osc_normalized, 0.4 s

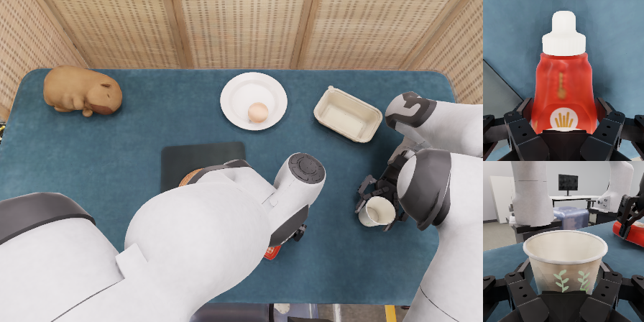R 349 -342 42, -83 53 -16, 53 85 0, 72. L 305 -83 24, -19 9 -98, -42 -91 -1, 74. Camera 172 -10 876, 35 2 -94, 7 -100 0

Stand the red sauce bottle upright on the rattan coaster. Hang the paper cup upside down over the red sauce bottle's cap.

[-0.001, -0.002, -0.002, -0.007, 0.004, 0.006, -0.34, 0.002, -0.001, 0.011, 0.004, 0.001, -0.001, 0.22]
